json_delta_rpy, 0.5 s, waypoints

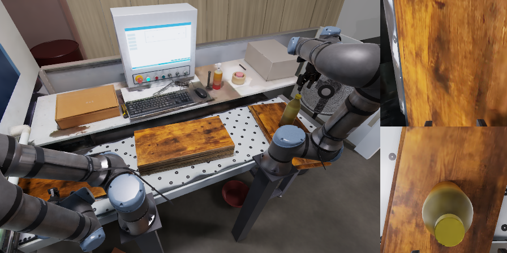R 261 -686 346, 1 0 -100, 0 -100 0, 66. L 253 688 88, 78 19 -60, -61 5 -79, 40. Camera -390 272 978, 67 -27 -70, -37 -93 0

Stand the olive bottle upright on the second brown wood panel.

{"right": {"position": {"x": -0.6, "y": 0.3, "z": 13.4}, "rotation": {"roll": 0.2, "pitch": 0.3, "yaw": 0.2}}, "left": {"position": {"x": -0.2, "y": -0.5, "z": 0.8}, "rotation": {"roll": 0.2, "pitch": -0.7, "yaw": 0.1}}}
